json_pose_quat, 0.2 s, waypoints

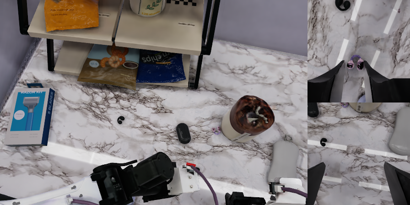R 241 -228 143, 80 16 -57, 20 -98 0, 104. L 227 -18 47, 25 -57 -78, -93 -38 -2, 28. Camera 156 -5 777, 38 10 -92, 25 -97 0
{"right": {"position": [0.241, -0.228, 0.143], "rotation": [0.046, -0.882, -0.090, -0.460], "gripper": 0.104}, "left": {"position": [0.227, -0.018, 0.047], "rotation": [0.178, 0.782, -0.529, 0.278], "gripper": 0.028}}

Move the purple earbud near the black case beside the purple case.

{"right": {"position": [0.241, -0.229, 0.143], "rotation": [0.046, -0.883, -0.090, -0.459]}, "left": {"position": [0.216, -0.033, 0.040], "rotation": [0.208, 0.755, -0.555, 0.281], "gripper": 0.023}}
